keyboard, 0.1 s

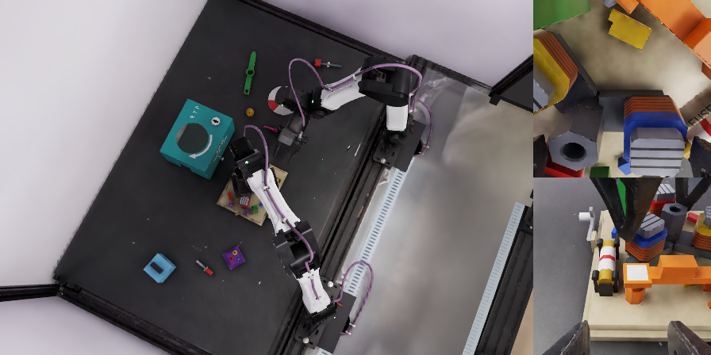R 55 1307 363, -42 37 -83, -90 -3 44, 41. L -29 1305 264, 0 100 -2, 97 0 24, 78. Camera 1369, 0 98 22, 100 0 0

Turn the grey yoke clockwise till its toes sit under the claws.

R> x1 L> x1
